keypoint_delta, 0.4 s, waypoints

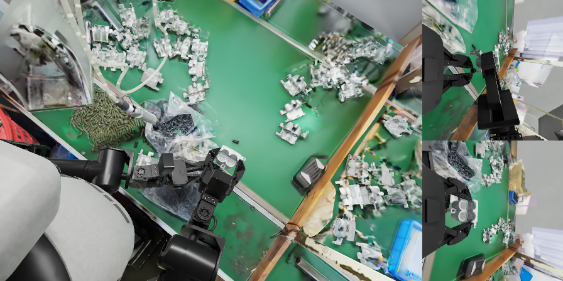R 60 765 107, 36 57 74, 89 3 -45, 66. L 23 806 57, 93 35 10, 19 -22 -96, 11. Camera 915, 0 98 20, 100 0 0

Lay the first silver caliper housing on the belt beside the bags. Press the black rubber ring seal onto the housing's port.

R500501500537501480463498518 L502493503497501510502496489
